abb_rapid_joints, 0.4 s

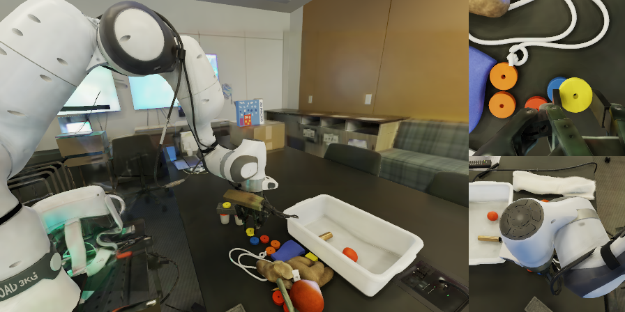R joints 5 42 6 -113 -11 151 -16, 562 109 62, -9 -4 -100, -57 82 2, 33. Camera 277 -432 553, 38 88 -30, 91 -41 -5
MoveAbsJ [4.6,42.1,5.9,-113.4,-11.1,150.9,-15.8], vmax, fine, tool0;
g_MoveTo 33.4;

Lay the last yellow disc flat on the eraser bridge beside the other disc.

MoveAbsJ [14.0,36.6,4.3,-110.4,-4.4,141.1,8.3], vmax, fine, tool0;
g_MoveTo 0.0;
